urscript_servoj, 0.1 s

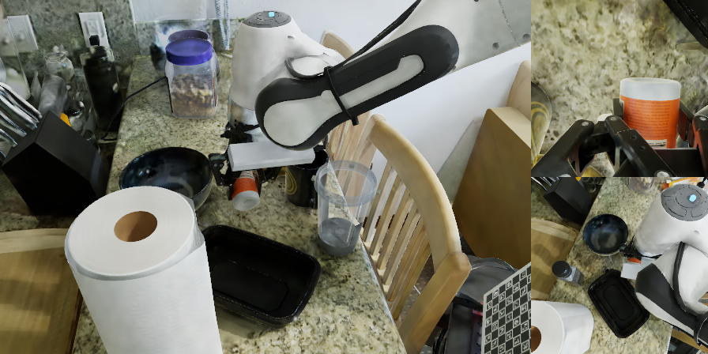R joints -1 10 1 -115 0 133 49, 622 7 60, 13 1 -99, 75 65 11, 51. Camera 321 582 628, 31 -71 -63, -91 -41 0
servoj([-0.0143, 0.1796, 0.0252, -2.0052, -0.0014, 2.3224, 0.8559])
rq_move(109)

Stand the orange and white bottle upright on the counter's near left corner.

servoj([-0.0084, 0.1741, 0.0229, -2.0067, -0.0124, 2.3178, 0.8680])
rq_move(224)
